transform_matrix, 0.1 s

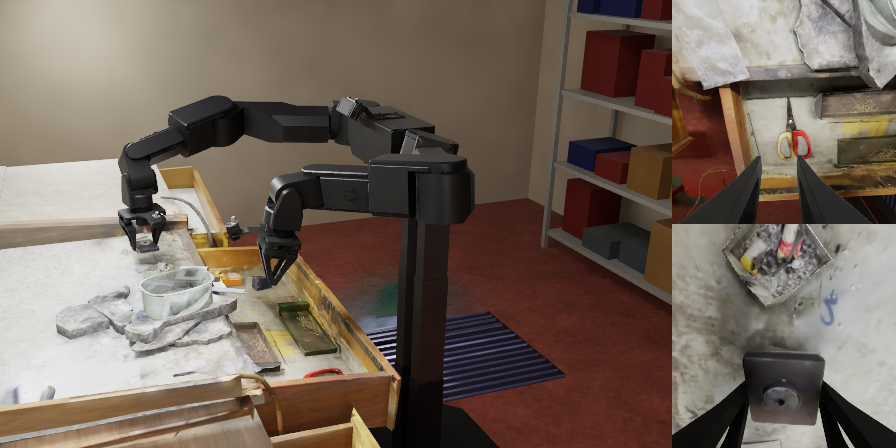R 692 -177 47, 0 -4 -100, 97 23 -1, 52. L 508 331 140, 20 -1 -98, -8 -100 0, 27. Base. Camera 875 1630 739, -34 -88 -34, -93 36 0
right matrix: -0.228 0.974 0.003 0.692 0.973 0.228 -0.037 -0.177 -0.037 -0.006 -0.999 0.047; gripper: 0.052
left matrix: 0.977 -0.084 0.196 0.508 -0.083 -0.996 -0.013 0.331 0.196 -0.004 -0.981 0.140; gripper: 0.027
base: 0.000 0.000 0.000

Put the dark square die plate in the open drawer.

right matrix: -0.227 0.974 0.001 0.691 0.973 0.227 -0.038 -0.179 -0.037 -0.008 -0.999 0.047; gripper: 0.036
left matrix: 0.977 -0.083 0.196 0.508 -0.082 -0.997 -0.013 0.331 0.196 -0.003 -0.981 0.140; gripper: 0.028
base: 0.000 0.000 0.001
